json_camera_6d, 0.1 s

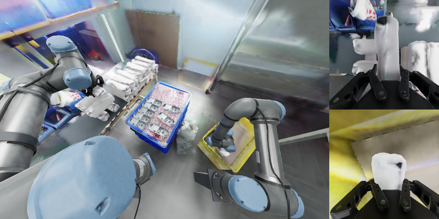R 600 400 1050, 11 65 75, 90 -38 20, 63. L -442 -114 610, -22 40 89, 47 -76 45, 67. Camera 1364, -3 -53 -85
{"right": {"position": [0.600, 0.400, 1.050], "rotation": [-0.413, -0.658, 0.630, 0.905, -0.376, 0.199], "gripper": 0.063}, "left": {"position": [-0.442, -0.114, 0.610], "rotation": [-0.857, -0.516, 0.018, 0.466, -0.759, 0.454], "gripper": 0.067}}

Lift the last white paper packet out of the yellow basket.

{"right": {"position": [0.598, 0.373, 1.011], "rotation": [-0.413, -0.659, 0.629, 0.905, -0.376, 0.199], "gripper": 0.023}, "left": {"position": [-0.430, -0.134, 0.569], "rotation": [-0.855, -0.518, 0.017, 0.469, -0.759, 0.452], "gripper": 0.067}}
